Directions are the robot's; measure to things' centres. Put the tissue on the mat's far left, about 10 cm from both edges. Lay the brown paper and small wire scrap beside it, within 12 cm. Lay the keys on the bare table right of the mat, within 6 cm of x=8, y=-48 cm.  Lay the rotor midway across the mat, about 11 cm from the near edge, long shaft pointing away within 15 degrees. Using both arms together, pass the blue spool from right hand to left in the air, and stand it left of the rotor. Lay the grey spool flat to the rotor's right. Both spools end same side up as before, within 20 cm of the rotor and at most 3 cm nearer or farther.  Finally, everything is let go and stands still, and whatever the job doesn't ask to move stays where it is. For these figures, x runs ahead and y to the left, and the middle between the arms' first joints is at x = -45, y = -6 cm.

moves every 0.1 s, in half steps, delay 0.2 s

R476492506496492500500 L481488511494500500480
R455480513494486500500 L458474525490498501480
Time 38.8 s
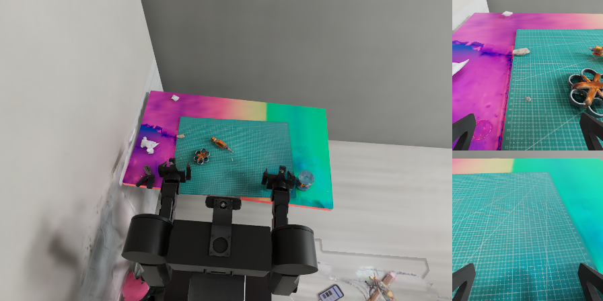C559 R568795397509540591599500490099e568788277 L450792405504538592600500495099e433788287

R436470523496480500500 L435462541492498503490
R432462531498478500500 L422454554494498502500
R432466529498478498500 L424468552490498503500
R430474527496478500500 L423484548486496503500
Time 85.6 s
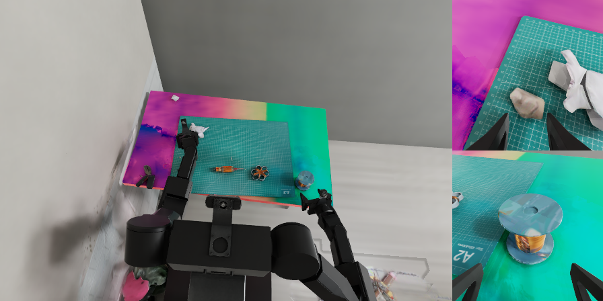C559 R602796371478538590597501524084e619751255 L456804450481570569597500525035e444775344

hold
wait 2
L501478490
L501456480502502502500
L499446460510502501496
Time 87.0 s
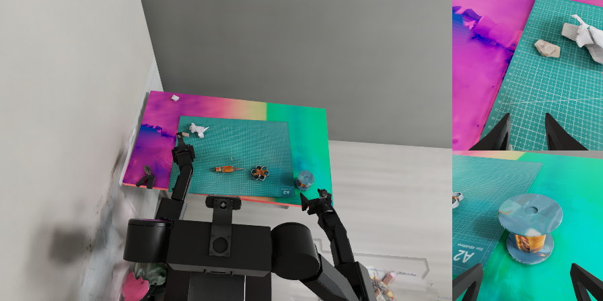C559 R602796371478538590597501524084e619751255 L453799427483568571597499524032e438784323

L492514477
L495514480502502502500
L495506486
L495504488
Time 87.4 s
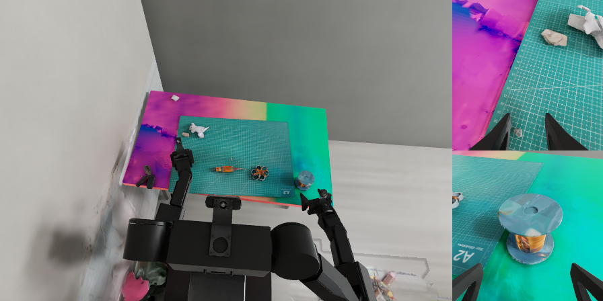C559 R602796371478538590597501524084e619751255 L451801424482566573597500524032e437786318

L495504488
L495504488504502502500
L495504488
L497504490
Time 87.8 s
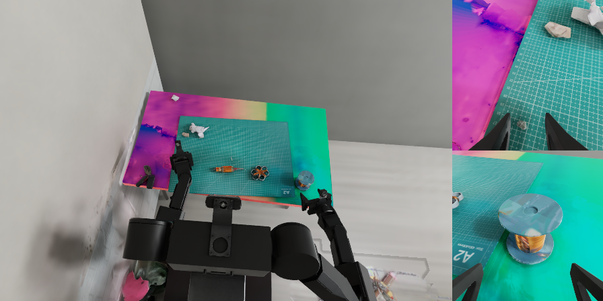C559 R602796371478538590597501524084e619751255 L451802422481564574597500524032e436786315

L500498496
L500492500
L500492500
L500492500
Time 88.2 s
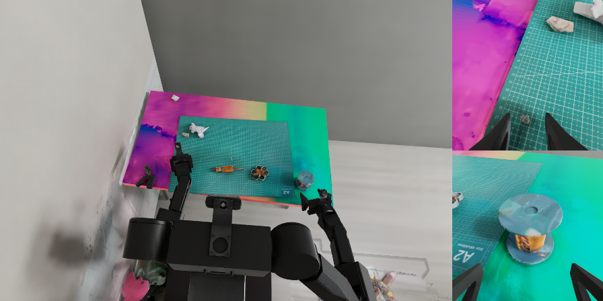C559 R602796371478538590597501524084e619751255 L451804421481565574597501524032e436787314

L498494500
hold
hold
hold
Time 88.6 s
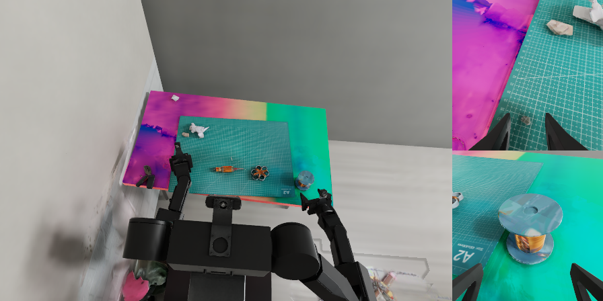C559 R602796371478538590597501524084e619751255 L450803421481564575597501524032e435787314

hold
L498500502
L496500506
L496502506
L496506506
L498510504
L498514504
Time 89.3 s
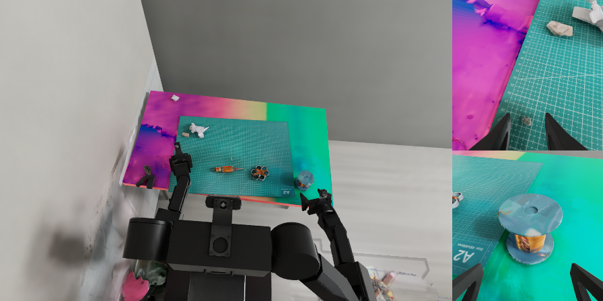C559 R602796371478538590597501524084e619751255 L450803421482563575597500523032e435787314

L498516502
L500514502
L500512502
L500510500
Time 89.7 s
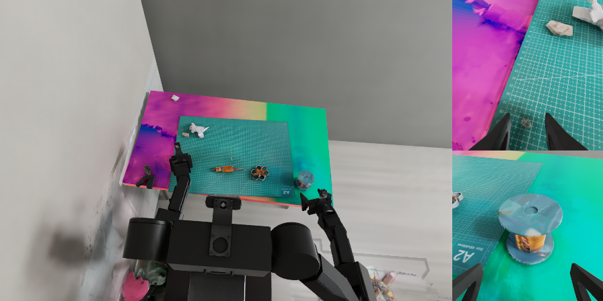C559 R602796371478538590597501524084e619751255 L450804421482563576597500523032e435787314

L500508500
L500508500
L500508502
L502506502
hold
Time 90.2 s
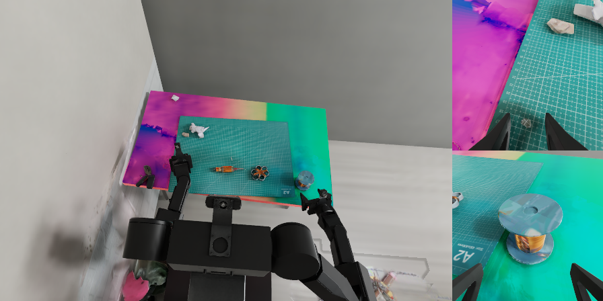C559 R602796371478538590597501524084e619751255 L450805421482563575597501523032e435787314

hold
L500500502500500500473
L500500502500500500473
L500500500500500500487
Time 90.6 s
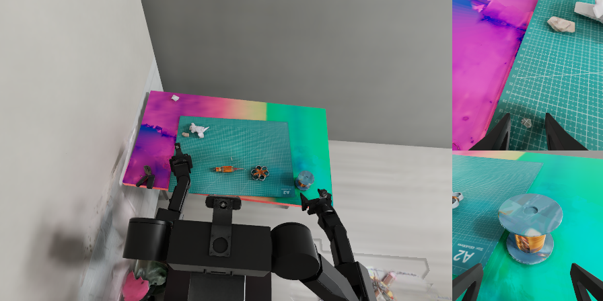C559 R602796371478538590597501524084e619751255 L450805421482563576598501522019e435787314

hold
hold
hold
L500494500
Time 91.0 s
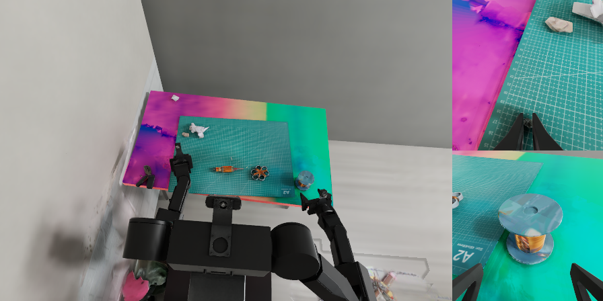C559 R602796371478538590597501524084e619751255 L450805422482563576598501522008e435787314

L500490500
L500472500
L500456502
L500438504
L497422508508502501500
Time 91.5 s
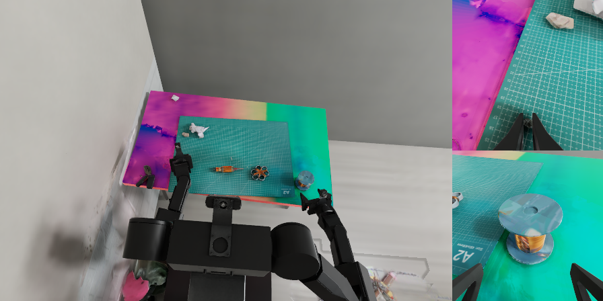C559 R602796371478538590597501524084e619751255 L451805420483567572597500523008e435786314

L497432514510502501500
L495450516510500503500
L499472510508500501500
L501476508506502502500
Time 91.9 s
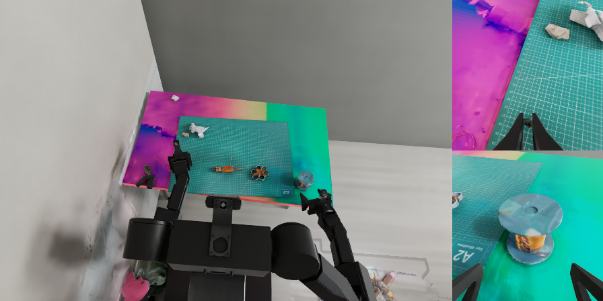C559 R602796371478538590597501524084e619751255 L450798420483567572597500523008e434786315

L502478506
L501478508506502502500
L500480506506500502500
L498486504
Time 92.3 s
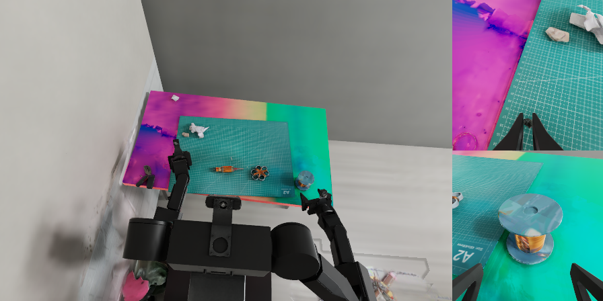C559 R602796371478538590597501524084e619751255 L450797420483566573597500523008e434786315

L500492504
hold
hold
hold
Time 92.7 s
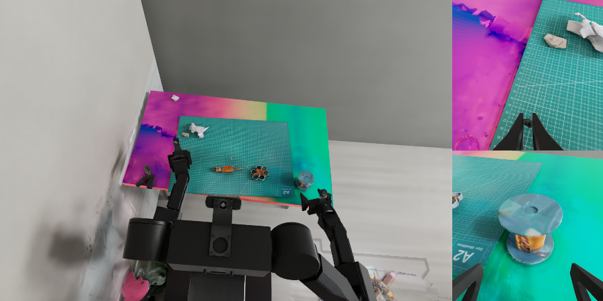C559 R602796371478538590597501524084e619751255 L450795421483565574597500523008e434786316

hold
L511496519
L525490540
L538498559
L549514563
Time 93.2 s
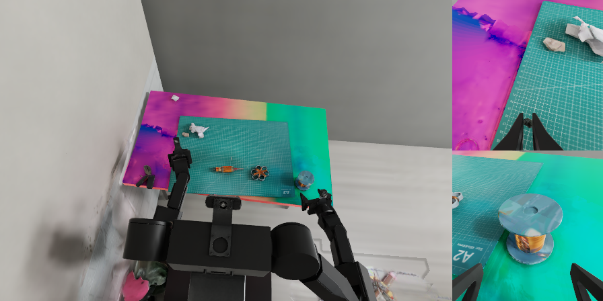C559 R602796371478538590597501524084e619751255 L450793425481563575597501523008e435785320

L550532550494502496500
L541540543494502496500
L535540536494500496500
L534540528492500497500
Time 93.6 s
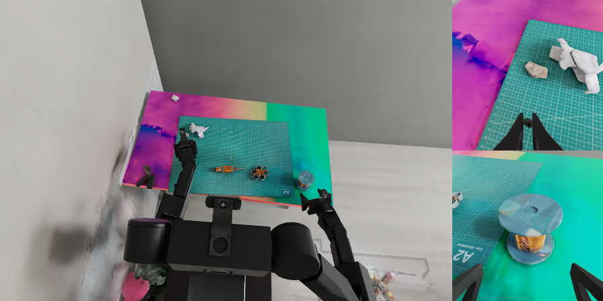C559 R602796371478538590597501524084e619751255 L456793436481562577597502523008e440782330

L529532516494500496500
L521532508
L518534503e502496506
L518536501496500494500e500496506
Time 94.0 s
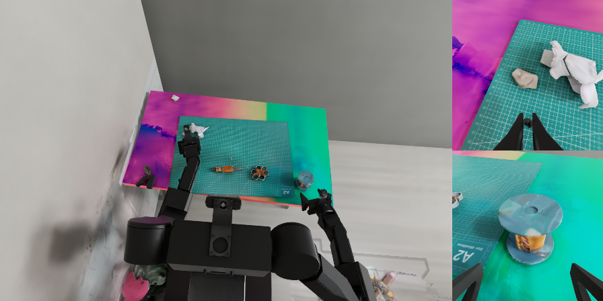C559 R602796371478538590597501524084e619751255 L459798441481562576597502523008e443780334

L514526501
L504524502
L504524500
L506526498
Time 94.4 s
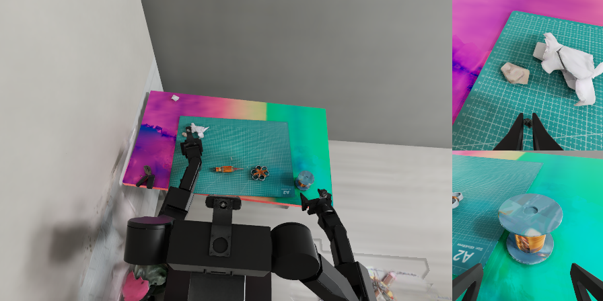C559 R602796371478538590597501524084e619751255 L462802442482563576597501523008e444780335

L506526498
L506522496496500498518
L506516496496500498518
L508510495496500498512
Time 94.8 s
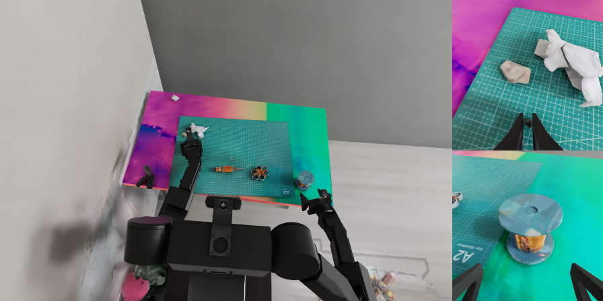C559 R602796371478538590597501524084e619751255 L461804442481563576597501523013e444780335

L508510495
L508510497
L508508497
L504508498
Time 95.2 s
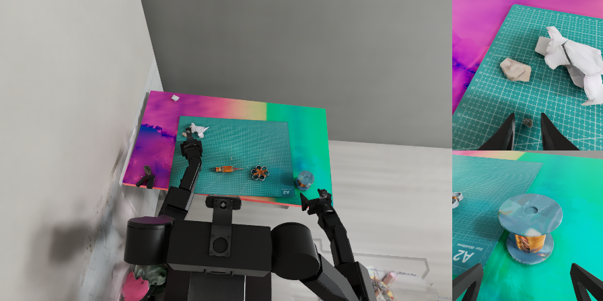C559 R602796371478538590597501524084e619751255 L461804442481563575597501523024e444780335

L504504500
L506504500
L506502500
L506502498
L504502498
hold
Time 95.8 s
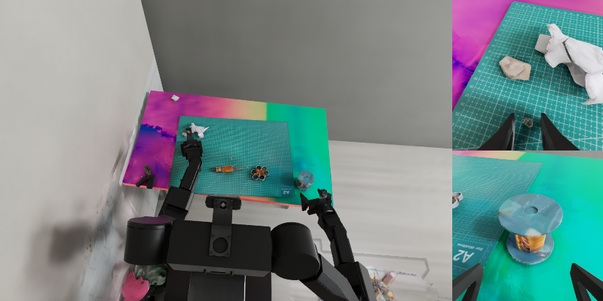C559 R602796371478538590597501524084e619751255 L461805442481564575597501523024e444780335

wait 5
L495482484500502498500
L490462469500506498500
L467450456506506502520
L442468442504506506520
L429482433500506506511
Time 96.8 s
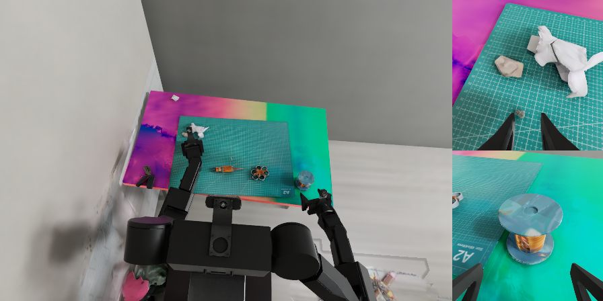C559 R602796371478538590597501524084e619751255 L463800439486566574598498520028e442781333

L451486456502504504500
L455480459506504504500
L450482452502506502500
L429486433500506504500
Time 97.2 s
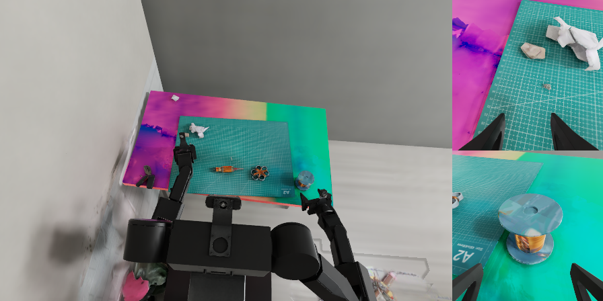C559 R602796371478538590597501524084e619751255 L457797429489566575599499515043e433783324

L440490454502502506500
L449486456504504506500
L450486450502508504500
L429490433500506506500
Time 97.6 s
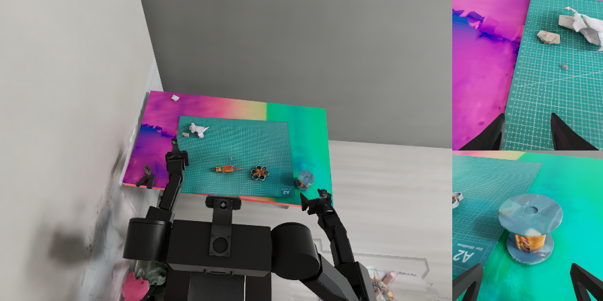C559 R602796371478538590597501524084e619751255 L450795420494566575600498509043e423783313

L442494452500502506500
L453488455502504506500
L452486449502508504500
L431492431500506506500
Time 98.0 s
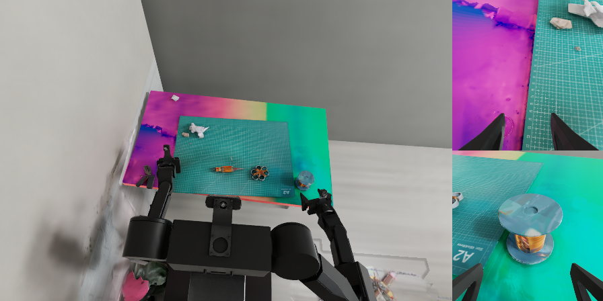C559 R602796371478538590597501524084e619751255 L442794411498566575600497505043e415782303

L446496452498502506500
L455490457502504506500
L454490451502508504500
L433496431499508508500
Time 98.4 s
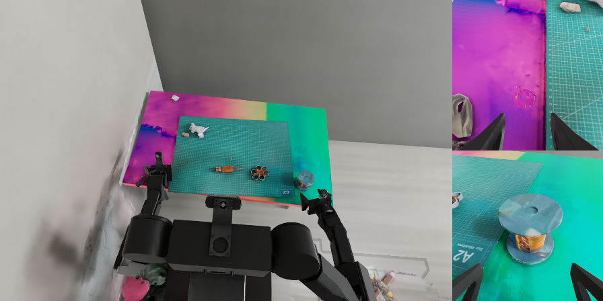C559 R602796371478538590597501524084e619751255 L435794402502566575600497501043e406778293

L450500450499504508500
L459498461501504508500
L465498464502508504500
L455506455498506506500
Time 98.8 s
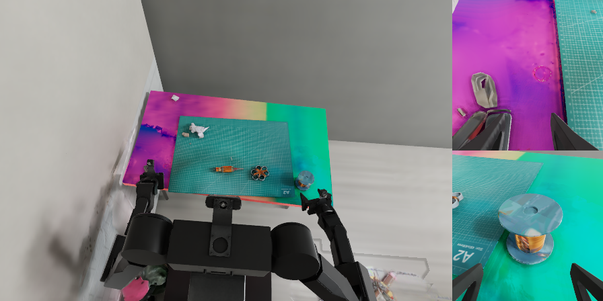C559 R602796371478538590597501524084e619751255 L427795392504566575600498497043e399773283

L459508461498504506500
L472500474500504504500
L477496482500502506500
L483502489500502506500
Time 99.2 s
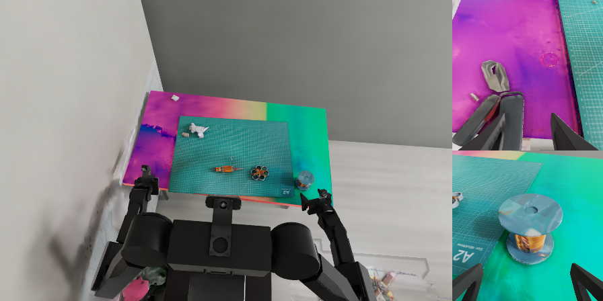C559 R602796371478538590597501524084e619751255 L422797386506567574600498494043e396770277

L489506493
L487512493
L485518491
L485522491496502504500
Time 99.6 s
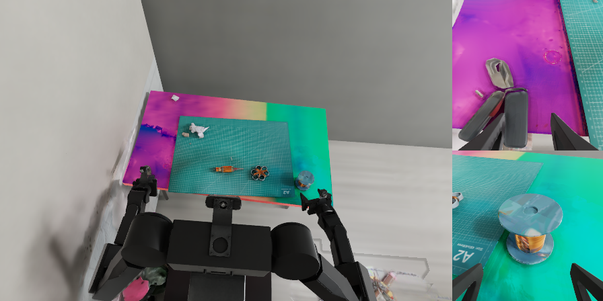C559 R602796371478538590597501524084e619751255 L421797385507566575600498493043e395769275

L487522491496502504500
L487516491
L489510491
L489506491
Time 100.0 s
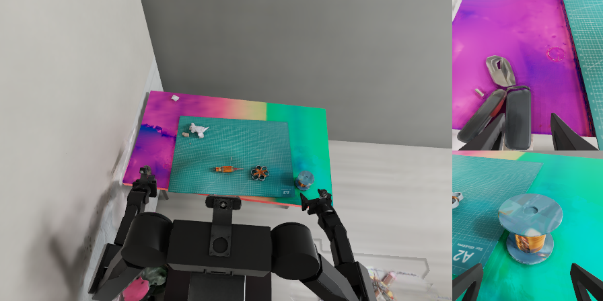C559 R602796371478538590597501524084e619751255 L420799385506566575600499493043e395769275

L489504493
L489506493
L491506493
L492504495
L494500498
hold
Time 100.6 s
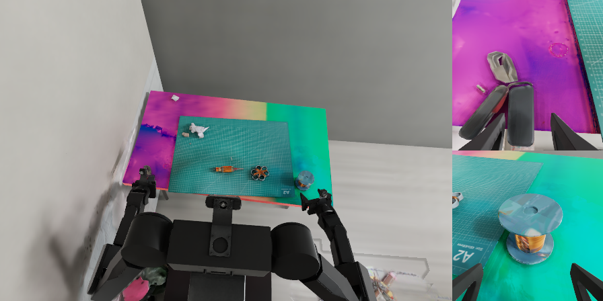C559 R602796371478538590597501524084e619751255 L419800385506567574600499493043e394768274

hold
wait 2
L496500494
L493500490
L495508492
